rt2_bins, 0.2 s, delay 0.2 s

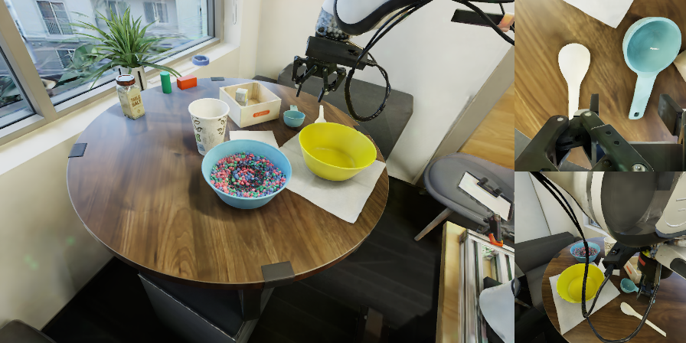R 632 -181 76, 13 -3 -99, 91 41 11, 60. Camera 413 503 404, 34 -66 -67, -84 -53 9

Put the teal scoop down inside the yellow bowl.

0 137 128 125 148 138 130 142
